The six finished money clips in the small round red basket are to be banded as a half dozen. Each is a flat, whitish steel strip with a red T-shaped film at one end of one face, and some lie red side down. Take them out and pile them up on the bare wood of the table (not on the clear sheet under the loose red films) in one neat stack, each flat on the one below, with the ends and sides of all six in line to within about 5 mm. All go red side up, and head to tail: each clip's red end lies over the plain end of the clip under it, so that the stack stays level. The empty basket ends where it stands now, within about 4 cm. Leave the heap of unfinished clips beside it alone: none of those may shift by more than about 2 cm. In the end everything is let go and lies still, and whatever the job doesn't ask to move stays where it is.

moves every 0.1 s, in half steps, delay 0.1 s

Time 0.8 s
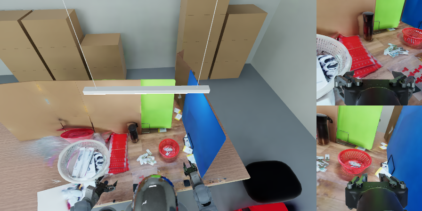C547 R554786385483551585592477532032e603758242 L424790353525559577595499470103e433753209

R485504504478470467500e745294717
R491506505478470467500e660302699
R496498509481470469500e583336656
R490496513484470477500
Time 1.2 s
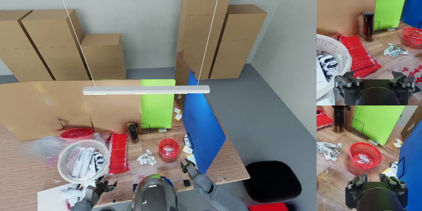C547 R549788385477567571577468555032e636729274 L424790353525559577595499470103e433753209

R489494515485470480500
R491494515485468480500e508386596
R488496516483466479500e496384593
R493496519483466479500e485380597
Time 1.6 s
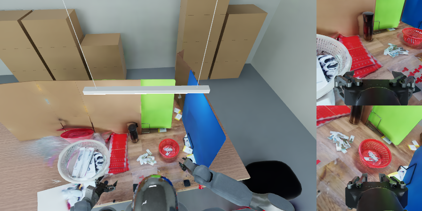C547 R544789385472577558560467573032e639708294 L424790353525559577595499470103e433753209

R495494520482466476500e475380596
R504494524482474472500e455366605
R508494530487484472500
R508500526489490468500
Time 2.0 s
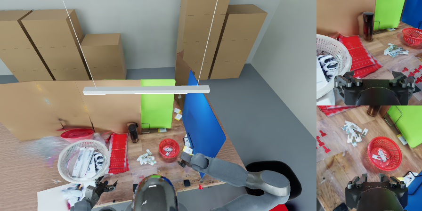C547 R542789388476588542540470587032e630685314 L424790353525559577595499470103e433753209

R507504523488494465500e383360608
R501502540493494463500e361376603
R499506555497492463500
R487512565500488467500
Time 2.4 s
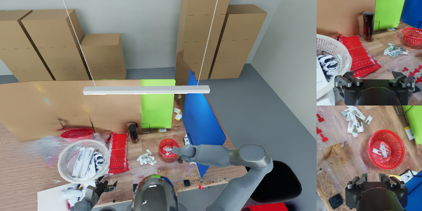C547 R541791392493594534530469590032e610665332 L424790353525559577595499470103e433753209

R480514570502486472500e374464562
R486510558502488481500
R486508553502490486500
R485510550504490486500e416486524
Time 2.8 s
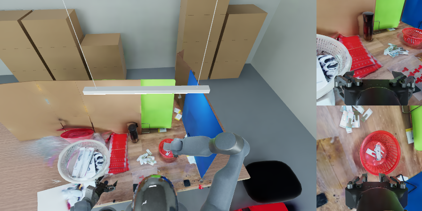C547 R537794405507593535514464592032e586658344 L424790353525559577595499470103e433753209

R485510546503490488500e411480520
R493504539502490490500
R498500528503496495500
R495502520503496495500e458492505
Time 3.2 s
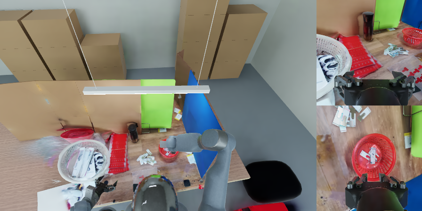C547 R534795412510592537506462592032e573656348 L424790353525559577595499470103e433753209

R494506517501496494500e454492505
R493502519503496495500
R498500519502498496500
R496504514500496496500
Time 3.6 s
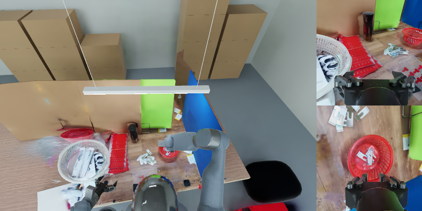C547 R533796415512592538502461592032e567656348 L424790353525559577595499470103e433753209

R495504515
R495504515502496496500
R498502510
hold
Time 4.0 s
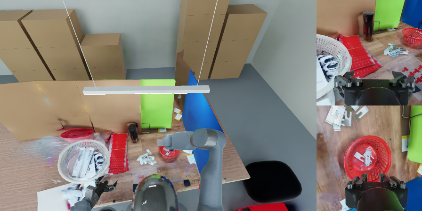C547 R532796418514591539499460592032e565657349 L424790353525559577595499470103e433753209

hold
hold
hold
R495520506489504504500 L508498502506508507460
R489540510479508508500 L519496502512516512460
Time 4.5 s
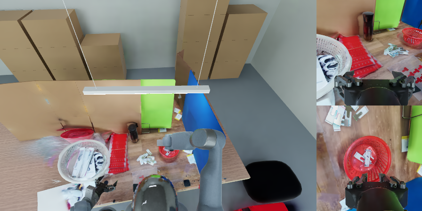C547 R532797417513592538499462593032e564658350 L424790353525559577595501469099e433752209

R488544521478512509500 L524498500513518515460e469460477
R489538524482510509500 L521500499511516514460e462456478
R492532523486508507500e502550519 L518502495508514511470
R495524515489506506500e504544515 L512502497506510507483
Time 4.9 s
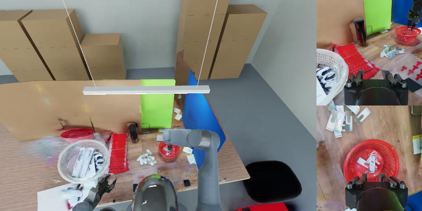C547 R529806419510597522507477597032e561666354 L428788354528554579590513459044e429747206

R492520512490506506500 L512502499506508507495
R495516511492506503500 L511500501507508508500e476474491
R496514509493504501500 L509502500506506507500e471470491
R497512507495504502500 L508504497504506506500
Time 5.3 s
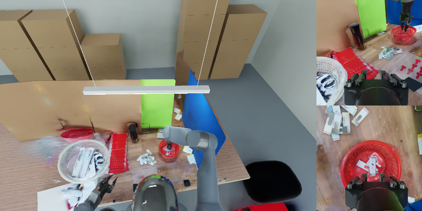C547 R528811421508599514511486598032e561673356 L431788354530551580586521454034e426743205

R498510508495504502500e510524507 L508502497505506504500
R497510505495502502500e511526505 L507502499505506504500
R496510505496504503500 L505502498504506506500e481484498
R496506505496502503500 L504502500502504505500e479484497
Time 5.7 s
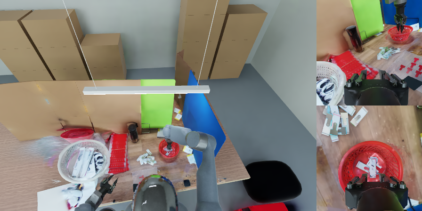C547 R528813422507599510513489598032e561677357 L432787354532549581583527451034e424741204

R496504503 L503504499
hold
hold
hold
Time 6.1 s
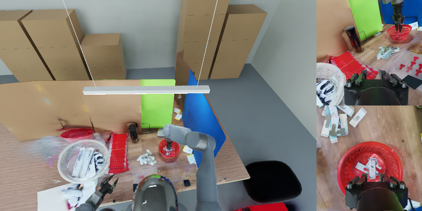C547 R528814422506599509514490599032e561679358 L433788354532550581583527451034e422740204

hold
R505502498496500500500
R512504499493498501500
R514504504494498499500
R514504504494500499500
R511506505493498501500e509524504
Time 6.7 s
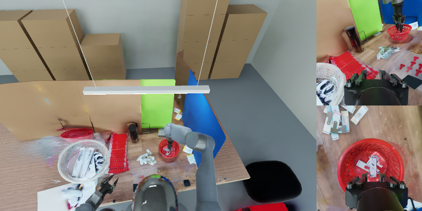C547 R529815421506600503513496599032e561681358 L433788354532550581583527451034e422740204

R511506505493498501500e514526504
R507506503492500503500
R509504504492500503500
R511504505495500502500
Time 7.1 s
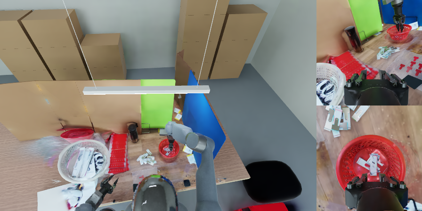C547 R532816421505600497511502599032e561685359 L433788354532550581583527451034e422740204

R511506505496500500500
R508508502494498499500
R507508503e513526501
R505508503e520522500
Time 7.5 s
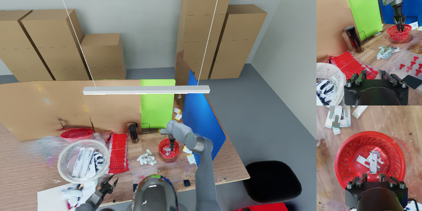C547 R534817422505600494510506599032e561688359 L433788354532550581583527451034e422740204

R496512498
R496510498
R497510501
R499508502
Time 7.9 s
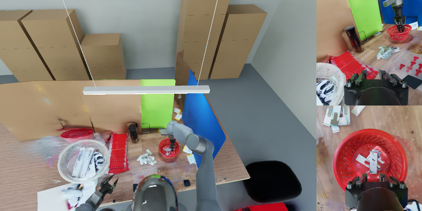C547 R534819421505600493510506599032e563691359 L433788354532550581583527451034e422740204

R499510502
R499510502e513518500
R499506502e513516500
R496502498
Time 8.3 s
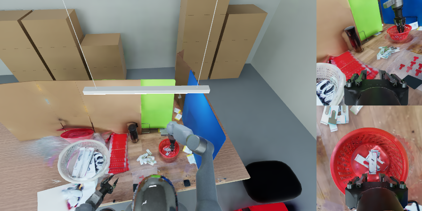C547 R534821422506600494510506599032e563693360 L433788354532550581583527451034e422740204

R497500501
hold
R498502499499500502468
R500500500499500502468
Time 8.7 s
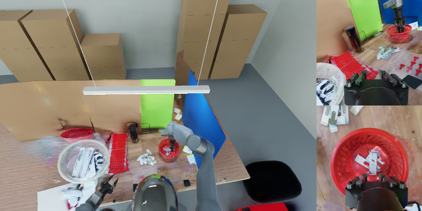C547 R534822421505600494510506599021e564694359 L433788354532550581583527451034e422740204

R500500500500500500480
R500500500500502500480
R500500500500500500480
hold
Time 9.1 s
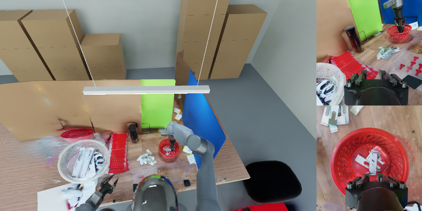C547 R534821421505600493510506599021e564694359 L433788354532550581583527451034e422740204

hold
hold
hold
R497472492498496499490 L521494503510502502500
R492444483496492500490 L543490507521502508500
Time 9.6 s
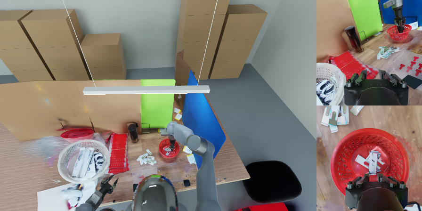C547 R533820420505600492509507599021e564693359 L434788354532548582582530451034e423739203

R493452492497494501490 L535492501514502504500
R492458483496490500490 L537490502514502504500e501482489
R488450465491482500490 L543486507520502509500e498480490
R486440469491482500490e517466492 L554490503520504509500
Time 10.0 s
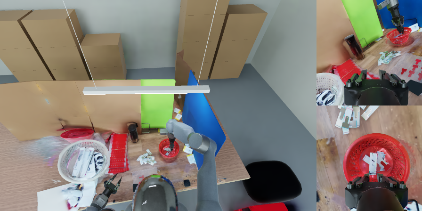C547 R531810416505599489501511599021e566686358 L442786355530538587579541455034e426738201

R487444463491482500490e521472492 L550488506520504509500
R476448451489480504490 L550488506522504510500e496494498
R474448452488478503490 L548488507522504510500e483494503
R477452450488480501490 L549494503519506511500
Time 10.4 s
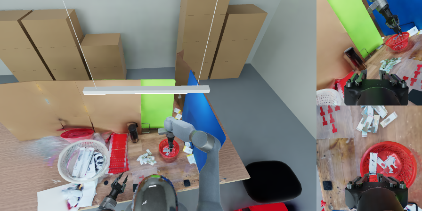C547 R528801409506598483489518598021e568679357 L450783357530528591574553460034e428737200

R478454448490480502490 L548494507520506509500
R477456445489478504490e515476492 L545492508520504509500e488514512
R479458446489480504490e517482492 L543494507520506509500e473512516
R474460442489480506490 L546494506519510511500
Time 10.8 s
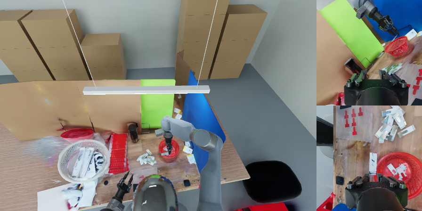C547 R524792398508597476475525593021e569673355 L460781358532516593568565466034e427739202

R475458444489480504490 L542494509519508511500
R478460443489480504490 L540492508520508509500
R477462441489478506490 L540492508520510509500e477526525
R477464441489480506490 L538494509518510509500e469524528
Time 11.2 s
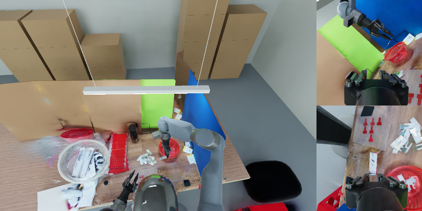C547 R519784387508595470461531587021e570668354 L469779359537505593560575472034e425743205

R476466442489480504490e506490496 L547494509522514510500
R475466440487480505490e504490495 L555492510526518510500
R483478461491488505490 L533498509517512506500
R493492486 L532498508517512506500
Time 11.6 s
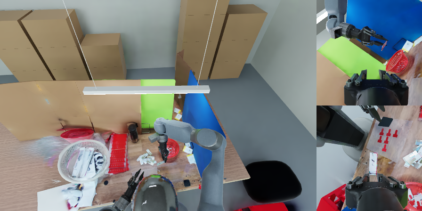C547 R515778375510592463449536578021e570666353 L478777360547494588552583479034e421750211

R497496496 L547492509524518509500
L553492514527520508500
L550494515526520506500e464544567
L531498510516512503500e460524552
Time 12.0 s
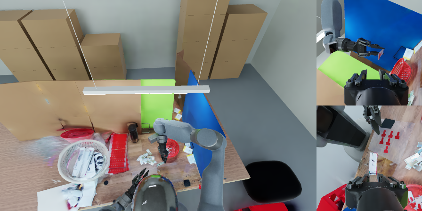C547 R514777374510592463448537577021e570665353 L490774362559480578545589489034e419758220

L524500509514510504500
Re493490497 L530498507514512502500
Re490490498 L528496511514512502500e473522553
L520500509513508501500e465514550
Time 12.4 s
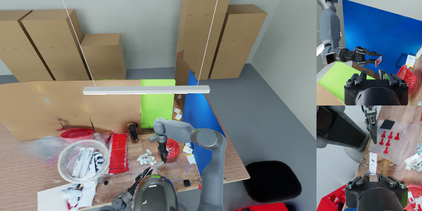C547 R514777374509592463448536577021e570665352 L495773363566473570542590495034e414763230

L516500508511506501500
L514502507506506501500
L513500506506506501500e478506534
L510498507506504501500e471504537
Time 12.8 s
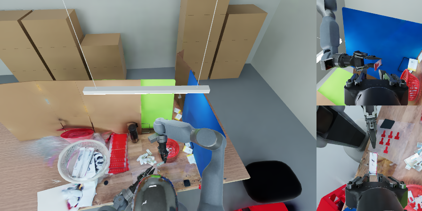C547 R514777374510592463448536577021e570664352 L498773364569469565542591498034e410765237

L510500507506504501500
L510498507506504501500
L508500506
L503500504532488526500e493502514
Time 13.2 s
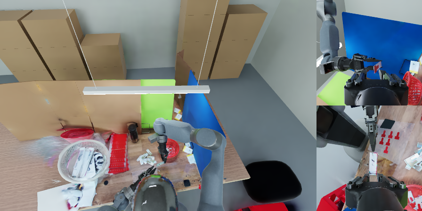C547 R514777374509592463448536577021e569664352 L500773364571468563541591500034e407766241

L501500503560474550500e497502507
L498498504568470558500
L498498504568468558500
L496496505568468558500
